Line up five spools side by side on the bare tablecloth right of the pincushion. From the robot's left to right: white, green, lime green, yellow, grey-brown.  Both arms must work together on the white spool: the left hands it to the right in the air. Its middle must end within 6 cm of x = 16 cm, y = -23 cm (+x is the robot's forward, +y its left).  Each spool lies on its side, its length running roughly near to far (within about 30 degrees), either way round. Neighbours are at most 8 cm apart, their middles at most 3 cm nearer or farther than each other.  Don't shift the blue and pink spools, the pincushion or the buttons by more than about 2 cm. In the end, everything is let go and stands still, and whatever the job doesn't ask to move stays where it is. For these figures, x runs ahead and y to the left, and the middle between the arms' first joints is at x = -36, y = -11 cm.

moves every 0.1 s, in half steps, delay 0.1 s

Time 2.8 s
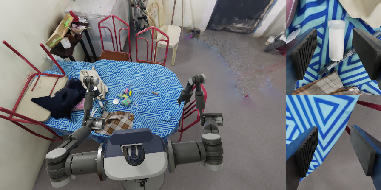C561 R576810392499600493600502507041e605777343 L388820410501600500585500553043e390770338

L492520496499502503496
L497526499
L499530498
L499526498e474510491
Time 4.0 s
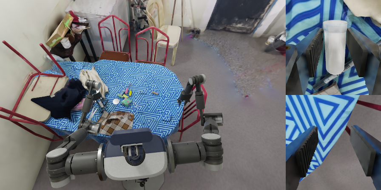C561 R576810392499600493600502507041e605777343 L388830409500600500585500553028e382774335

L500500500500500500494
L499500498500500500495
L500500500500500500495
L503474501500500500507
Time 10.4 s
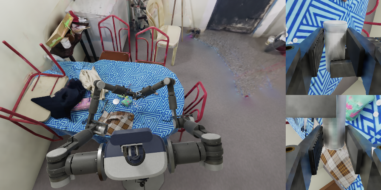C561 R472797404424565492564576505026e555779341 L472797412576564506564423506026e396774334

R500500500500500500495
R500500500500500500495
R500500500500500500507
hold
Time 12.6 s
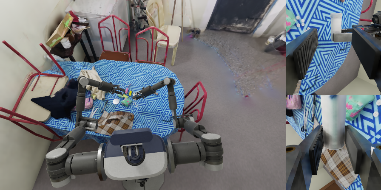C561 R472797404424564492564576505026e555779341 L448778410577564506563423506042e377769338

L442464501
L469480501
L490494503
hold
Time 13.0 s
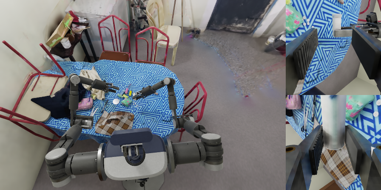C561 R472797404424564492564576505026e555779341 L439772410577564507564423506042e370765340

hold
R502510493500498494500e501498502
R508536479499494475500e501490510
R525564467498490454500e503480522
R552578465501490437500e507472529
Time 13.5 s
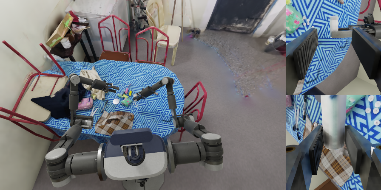C561 R473802401433573490573568506026e555778342 L439772410577564507564423506042e370765340

R581578477507494427500e508468533
R601564496513498427500e510466532
R610544510515502433500e511468530
R598522520516504445500e510472526
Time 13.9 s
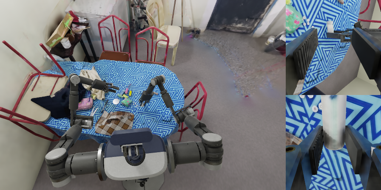C561 R491818397478597493597522510026e557772348 L439772410577564507564423506042e370765340

R562506518512504465500e505480517
R524500509504502486500e502492508
R505498503
R500500500
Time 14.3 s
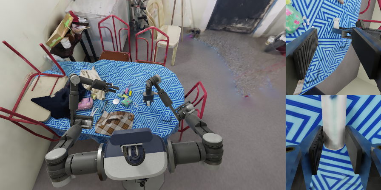C561 R502820399500600499600500508026e558768351 L439772410577564507564423506042e370765340

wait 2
R500512500
R502524499
R502528499
R502530499
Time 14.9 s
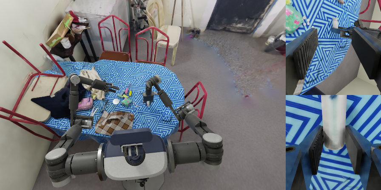C561 R502822400499600500600501508026e558769351 L439772410577564507564423506042e370765340

R501528497
R501522497
R501518497
R500512500
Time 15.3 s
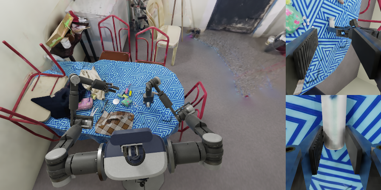C561 R502827400499600499600501508026e559771350 L439772410577564507564423506042e370765340

R499510498e511500503
R501506497500500500518e512498505
R504502501502500499518
R501500502500500500514
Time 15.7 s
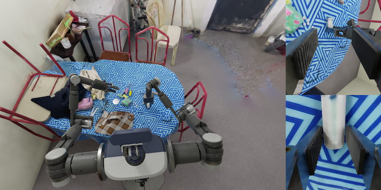C561 R502830399500600499600500508035e560771350 L439772410577564507564423506042e370765340

hold
hold
hold
hold
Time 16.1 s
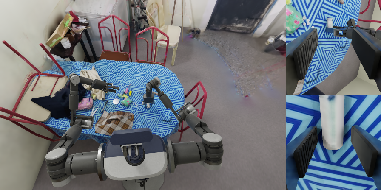C561 R503830399500600499600500508042e560771350 L439772410577564507564423506042e370765340

R498474501
R494448500501500502500
R479444507501500516496
R467452508499500532500
R463460507496500535500
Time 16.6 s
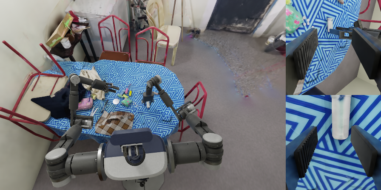C561 R499820399492600499599508509041e560769351 L439772410577564507564423506042e370765340

R463468507496502535500
R460468506497502532500
R460468506496500533500
R458466507496500535500
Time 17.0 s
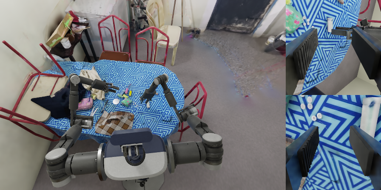C561 R491813401470595497595530508039e563772350 L439772410577564507564423506042e370765340

R458466507496502535500
R458466507496502535500
R458466507496500535500
R458466505496500535500
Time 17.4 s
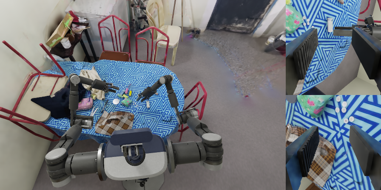C561 R481805402444582495582557507039e563776346 L439772410577564507564423506042e370765340

R459468504496502533500
R466474504496500528500
R470478503497500524500
R484488501498502513500
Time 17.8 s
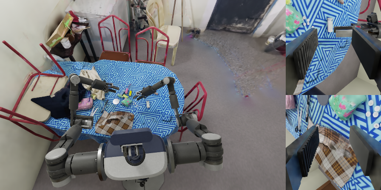C561 R473798404426567493567574506039e561779343 L439772410577564507564423506042e370765340

R496498499
hold
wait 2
L503504503498498501500e503500501
L511522509489494505500e511494507
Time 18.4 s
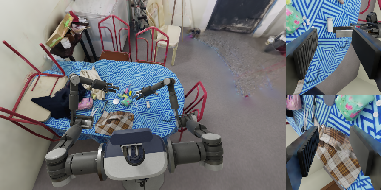C561 R472797404424564493564576505039e560780342 L439772410577564507564423507042e370765340

L522544516477486513500e521486514
L532562522469480520500e532478522
L537578524464476526500e540472527
L535590525464470532500e547466529
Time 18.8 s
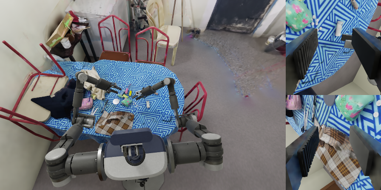C561 R472797404424564493564576505039e560780342 L442783414568574503570435529042e374761343

L524596524464466540500e553462530
L511596522469462547500e558456530
L497586524478460551500e559454528
L482574524486460550500e558454524
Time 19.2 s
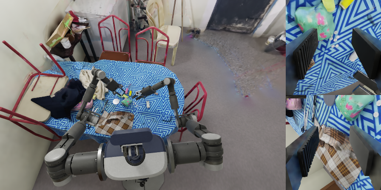C561 R472797404424564493564576505039e560780342 L445804419541591498571469563042e385753349

L468560527493460552500e559452521
L458540528500464548500e556452518
L453522531505468544500e550456514
L456508528507476536500e543462510
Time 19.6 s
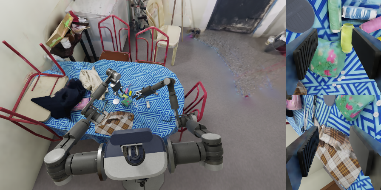C561 R472797404424564493564576505039e560780342 L436816425505600502555496584042e396745353

L469498522508482525500e531472507
L481496514505490515500e518484503
L494498506502498506500e509492501
hold
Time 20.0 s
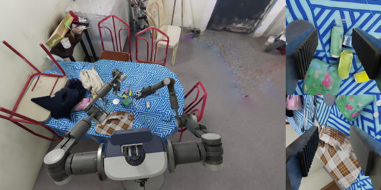C561 R472797404424564493564576505039e560780342 L430816429488599505545501589042e401740354

hold
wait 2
L499512503500504500495
L498524507501508502495
L496528508501510502500
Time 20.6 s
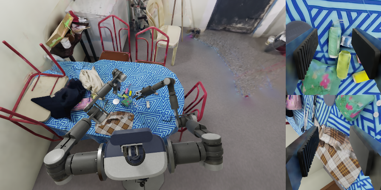C561 R472797404424564493564577505039e560780342 L430817430488599506547500588040e402739354

L498528507500510500500
L499518504500506500500e489490505
L498518501e489490505
L494522502
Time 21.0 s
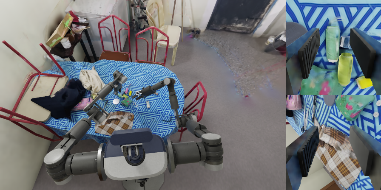C561 R472797404424564493564577505039e560780342 L431823431489599507552500585037e402740354

L496528499
L499526498
L499522498498500501495
L499518498498500501495
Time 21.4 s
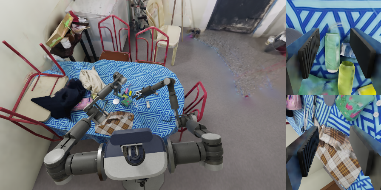C561 R472797404424564493564577505039e560780342 L429827432488599507552500586037e401740354

L502512499500500500494
L502508499500500500494
L501506497500500500495e492496502
L502502499500500500494e490496503
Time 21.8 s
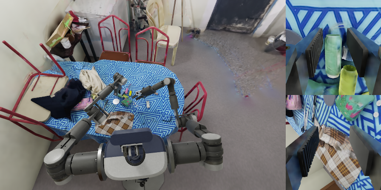C561 R472797404424564493564577505039e560780342 L430830431488599507552501585028e402740354

L497498503500502500494
L498498501500500500495
L500500500500500500494
L500500500500500500494
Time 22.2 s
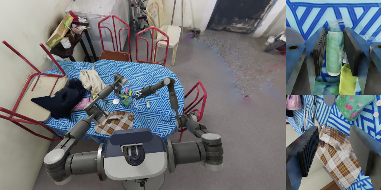C561 R472797404424564493564577505039e560780342 L430830431488599507552501585021e402739354

L500500500500500500495
L500500500500500500494
L500500500500500500507
hold
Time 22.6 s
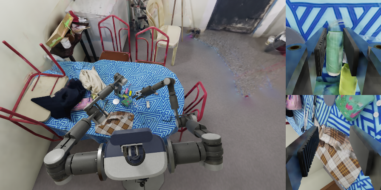C561 R472797404424564493564577505039e560780342 L430830431488599507552501585020e402739355

L500474500
L502448499
L515426493506508492500
L529412487510516484500
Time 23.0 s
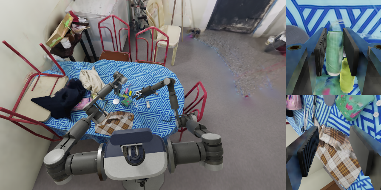C561 R472797404424564493564577505039e560780342 L431822431489599508554500584020e399739355

L531418480511520482500
L538422475511520482500
L535434477510516484500
L528446483508514487500
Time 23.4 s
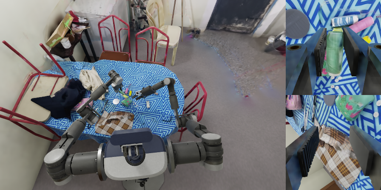C561 R472797404424564493564577505039e560780342 L438806427501599515563488577020e388744354

L514472490505508494500
L501494497
hold
hold
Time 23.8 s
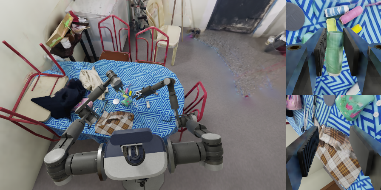C561 R472797404424564493564577505039e560780342 L442799425508598518567481572020e385745353

hold
L504504499501502496500e495506497
L517516495501512489500e483518493
L530532489500526481500e470532484
L539540484502534474500e459546475
L545538478506536467500e448556466
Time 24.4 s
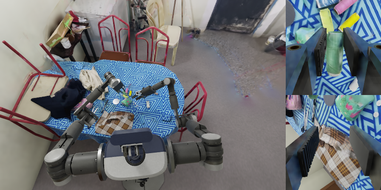C561 R472797404424564493564577505039e560780342 L446803424517597518572475564020e382748352

L547532471512538463500e436564457
L541524469517538461500e432564450
L532512469522536462500e435560445
L523500468525530465500e436556442
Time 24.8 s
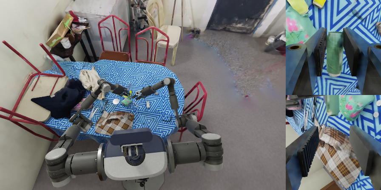C561 R472797404424564493564577505039e560780342 L459808418552584517577445533020e369762343

L516490472524522470500e443546444
L509488476521516475500e452536452
L503488482517512480500e463526461
L498494488509506489500e478516475
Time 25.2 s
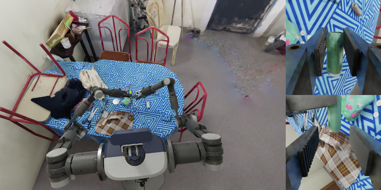C561 R472797404424564493564577505039e560780342 L463804413572567520566426509020e358770333

L496500495e491506490
hold
hold
hold
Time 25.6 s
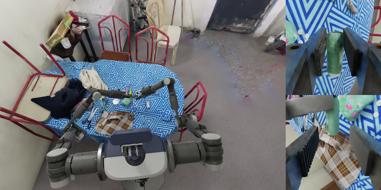C561 R472797404424564493564577505039e560780342 L463804412574564521564423506020e356772330

hold
L515490502
L530480501
L534474502
L537470503
L528476504
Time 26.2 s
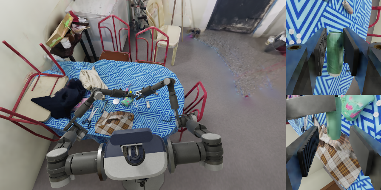C561 R472797404424564493564577505039e560780342 L468801413574564521564423507020e358771332

L520484502
L508492500
hold
hold
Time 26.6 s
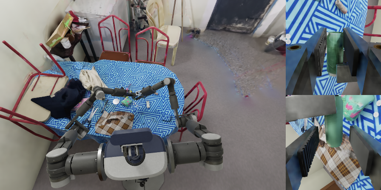C561 R472797404424564493564577505039e560780342 L471798413574563521564423506020e361770334

hold
R500498500500500500495
R500498500500500500495
R500500500500500500494
R500500500500500500494
R500500500500500500495
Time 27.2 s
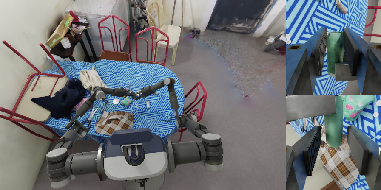C561 R472797404424564493564577505032e560780342 L471798413574563521564423506020e361770334

R500500500500500500494
R500500500500500500494
R500500500500500500495
R500500500500500500494
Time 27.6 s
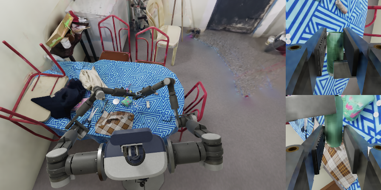C561 R472797404424564493564577505023e560780342 L471798413574563521564423506020e361770334

R500500500500500500494
R500500500500500500494
R500500500500500500495
R500500500500500500507
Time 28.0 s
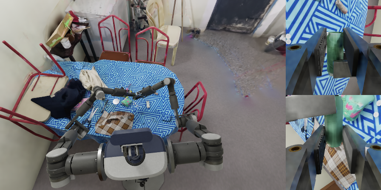C561 R472797404424564493564577505020e560780342 L471798413574564521564423506020e361770334

hold
hold
hold
hold
L500502500500500500524
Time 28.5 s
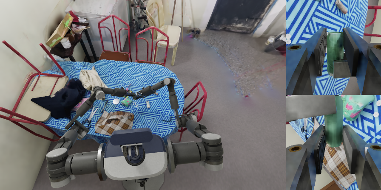C561 R472797404424564493564577505020e560780342 L471798413574564521564423506020e361770334

L500500500500500500524
L500500500500500500518
hold
hold
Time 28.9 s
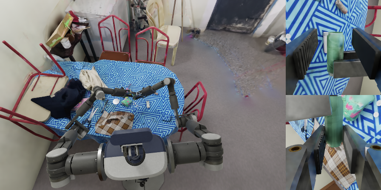C561 R472797404424564493564577505020e560780342 L471798413574564521564423506042e360770334

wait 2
L479482494
L457464488
L435448485
L419438481
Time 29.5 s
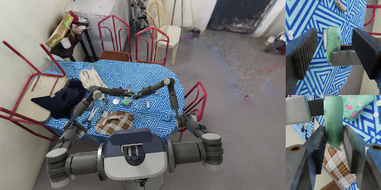C561 R472797404424564493564577505020e560780342 L466793411575563520564423506042e356768333

L413436483
L411436484
L413436483
L413436483
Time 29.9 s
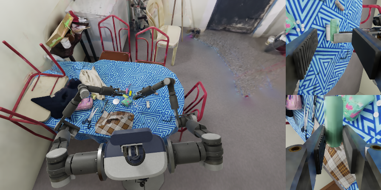C561 R472797404424564493564577505020e560780342 L449780406575563520564423506042e343763331

L413436483
L412436481e430450478
L424444486e439452479
L434456491
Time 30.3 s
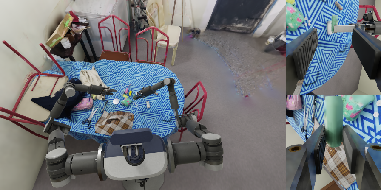C561 R472797404424564493564577505020e560780342 L432767401575563520563423506042e331755327

L463476495
L488494502
hold
hold
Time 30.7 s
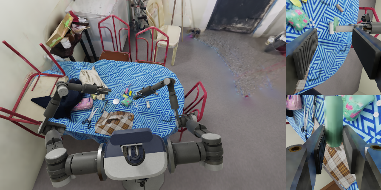C561 R472797404424564493564577505020e561779343 L425762401574563521564423507042e326751325

R510516493500496487500e504494507
R541558477500492460500e515482522
R594596471503490430500e530472535
R650606485509492409500e541462544
R683580508515500407500e545458545
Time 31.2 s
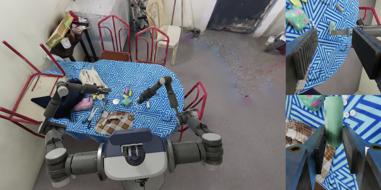C561 R486812399453588490587548509020e564776347 L425762401574563521564423507042e326751325

R673542524516506422500e541462538
R618514524512506450500e527472525
R550500514506502479500e512486511
R511498503
